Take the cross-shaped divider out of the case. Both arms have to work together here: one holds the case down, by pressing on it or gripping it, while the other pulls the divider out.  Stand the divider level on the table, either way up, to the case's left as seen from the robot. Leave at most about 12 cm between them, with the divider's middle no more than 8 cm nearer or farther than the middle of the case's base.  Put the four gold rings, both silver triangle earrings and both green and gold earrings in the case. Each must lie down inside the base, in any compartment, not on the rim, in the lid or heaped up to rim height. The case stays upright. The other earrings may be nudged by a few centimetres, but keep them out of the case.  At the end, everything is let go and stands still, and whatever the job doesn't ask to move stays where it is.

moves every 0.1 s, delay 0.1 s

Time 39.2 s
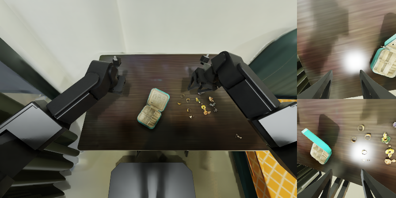C560 R553621333464593500593536501050e608583265 L473625330508598519597496478046e412580270

R487501489503508505494e508498492 L525499483507511500490
R478502482504508507500e507502487 L528496483509510498495
R488503482502502502500 L520499485505507498500
R488504483502504503494 L524505478503508498491e502500501
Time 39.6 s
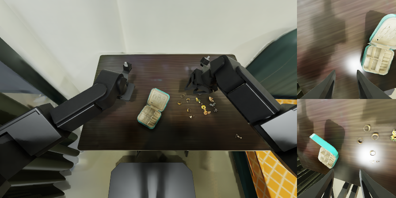C560 R547621331459591509590542492044e609584263 L481625326511596527594499467036e413581271

R483505484503508506493e498509484 L530503478505509497491e505501503
R476506479503508508500e495513479 L536502473506513498494
R482502484501503505500 L522498485504507498500
R477504482503506507494 L524508482502507497494
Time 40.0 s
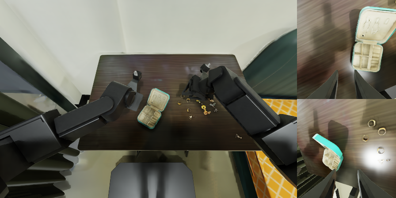C560 R542623326455587517586548484038e607589256 L490625320516593534590500456027e415582270

R473506481505511509494 L527517479504508497494
R474507477502508508500 L523518479502507499500
R474505479503508508494 L514526485499504499500
R476502485506512509494 L503533497
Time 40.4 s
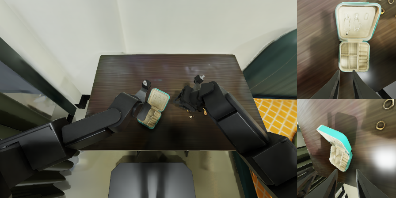C560 R533626321450581530579557477030e599596246 L498630315523590538586500448021e417585268

R479505481503509508500 L497533495497499502500
R474507478502508508493 L499519494496499501500
R477505484506512508493 L504505497
R480505483503509508500 L505501497
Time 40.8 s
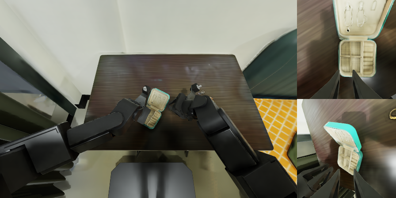C560 R524628316448573545568567471019e590603234 L497638315521591537586501449021e418587266

R479513480500507508500 L504501497
R487514490503508505500 L504501497
R492519487500507504500 L503501497
R492523486497503503500 L503501497
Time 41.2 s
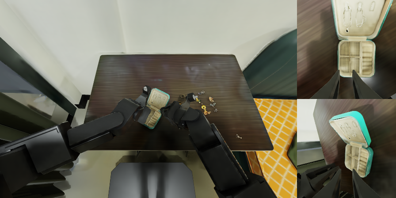C560 R516632311446566553560574469019e581606223 L497638315521591537586500449021e418587266

R500521493497501501500 L501502497
R504520497 L501501498
R504518496
R503516496
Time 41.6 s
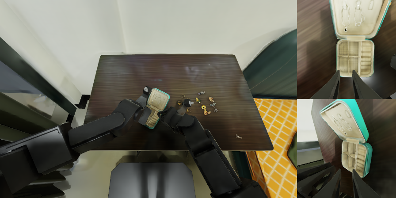C560 R516637311446565553559574469019e579606220 L498639314522591536586500449021e419587266

R503514495
R503514495
R503514495
R503514495
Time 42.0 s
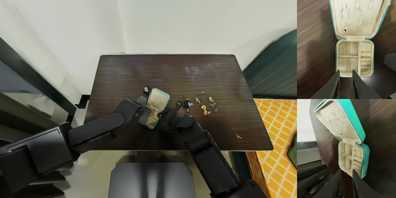C560 R516640311446565553559574469019e579606219 L498639314522591536586500449021e419587266

R503511494
R502508494
R502505495
R502505495
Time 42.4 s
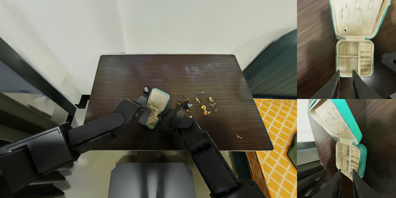C560 R516641311446566553559574468019e579606219 L498639314522591536586500449021e419587266

R502505495
R502505495
R502504497
R501502499
hold
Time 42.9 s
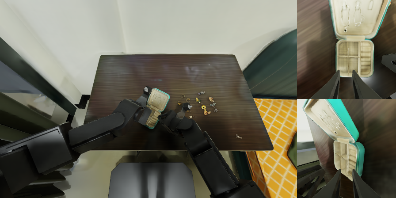C560 R516643310446566552559574467019e579606218 L498639314522591536586500449021e419588266

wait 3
R496504503500501500490 L503510499501501500500
R493508507500501500490 L507520499
R487512511499501501485 L504526496
R485511514500501501491 L501523496
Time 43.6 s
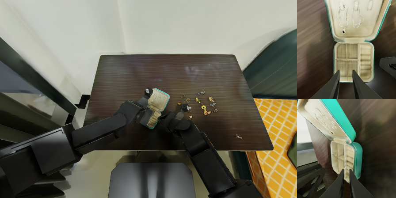C560 R515647310447567552558573464000e577606219 L500644315523590537586499448021e420589265

R488505516 L497516498
R492504513 L497513499
R494505510 L500513499
R494505509 L500512498
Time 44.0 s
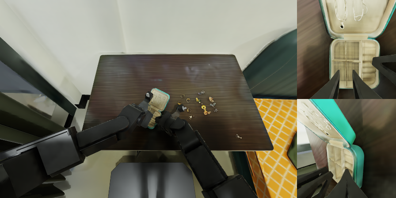C560 R512652312447567552558573464000e574607221 L500649315522590537586500449021e422590264

R494502508 L499510498
R496502507 L499509498
R497503505 L499509498
R498505505 L500509498
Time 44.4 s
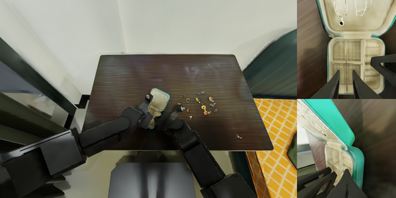C560 R511652313446565553557575466000e574607222 L500652315522590537586500449021e423591264

R499507504 L500509498
R500507504 L499506498
R500507504 L499504498
R500507504 L499502498
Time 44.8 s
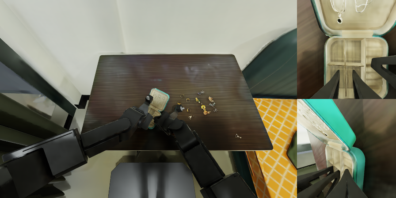C560 R511652313446564554556575467000e574607222 L500654315522590537586500449021e424591263

R500507504 L499501498
R500507503 L500501498
R501507503 L500501498
R500507503
R501507503
R500507503
